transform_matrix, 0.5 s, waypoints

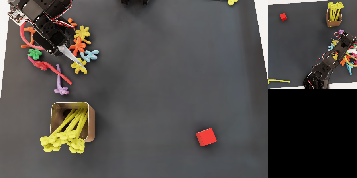R 174 -159 44, -4 3 -100, -78 63 4, 16. Camera 385 14 561, -24 -1 -97, -4 100 0
matrix: -0.626 -0.779 -0.035 0.174 -0.780 0.625 0.026 -0.159 0.001 0.044 -0.999 0.044; gripper: 0.016

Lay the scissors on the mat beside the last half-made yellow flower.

matrix: -0.411 -0.911 -0.017 0.209 -0.911 0.411 -0.011 0.013 0.017 0.011 -1.000 0.067; gripper: 0.000
